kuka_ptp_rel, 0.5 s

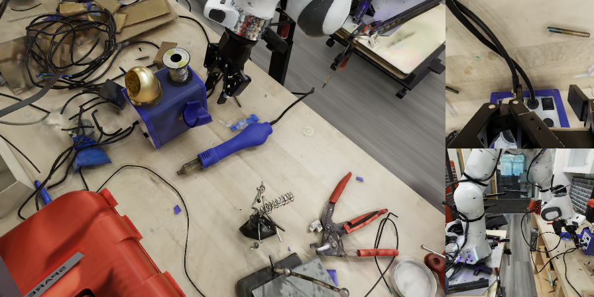R joints 20 29 -8 -134 25 190 -4, 607 54 47, 45 -4 -89, 15 99 3, 54. Camera 901 413 653, -30 -34 -89, -74 67 -1

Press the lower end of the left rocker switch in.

PTP_REL {A1 -3.78, A2 4.05, A3 2.29, A4 3.05, A5 -1.99, A6 2.91, A7 -0.62}
GRIP(53.4)
